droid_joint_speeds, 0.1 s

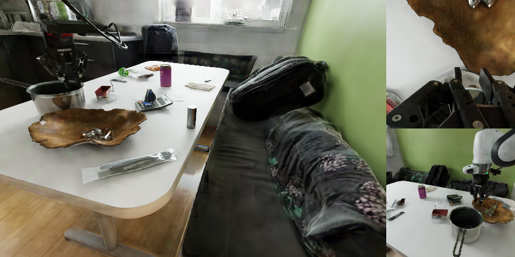R joints 17 13 3 -134 -7 148 -67, 489 174 142, 2 -6 -100, -100 -5 -2, 30. Camera 260 -494 331, 70 53 -49, 63 -78 6

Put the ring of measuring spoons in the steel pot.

[-0.08, -0.02, -0.15, -0.11, -0.23, 0.05, -0.07, 0.61]
